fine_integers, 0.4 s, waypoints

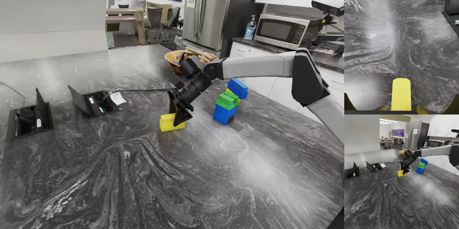R 588 85 37, 45 59 -67, 80 -61 0, 53. Camera 298 563 454, 43 -69 -58, -83 -56 5
58794,8467,3698,-23121,-11457,-10335,5344

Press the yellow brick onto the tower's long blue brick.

58837,8417,3036,-23273,-11354,-10268,5399
